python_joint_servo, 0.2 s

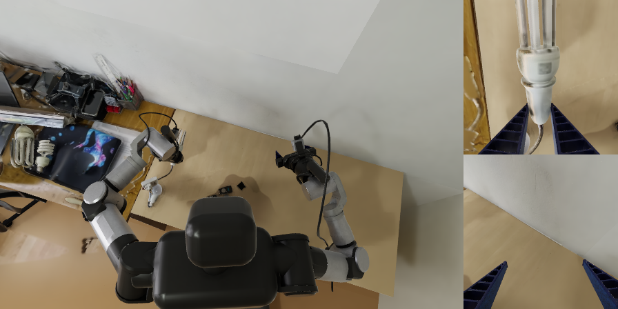R joints 1 -48 -12 -128 -50 60 -84, 440 -312 197, 79 22 -58, 27 -96 0, 103. L joints -62 50 -49 -86 66 86 63, 448 198 97, 15 -4 -99, -31 -95 -1, 31. Camera 14 -45 1299, 35 -2 -94, -6 -100 0
right.servo_j([0.016, -0.845, -0.211, -2.228, -0.874, 1.045, -1.475])
right.gripper.move(0.103)
left.servo_j([-1.081, 0.874, -0.854, -1.497, 1.155, 1.493, 1.099])
left.gripper.move(0.031)

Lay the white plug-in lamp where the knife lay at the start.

left.servo_j([-1.088, 0.813, -0.853, -1.532, 1.126, 1.523, 1.064])
left.gripper.move(0.012)
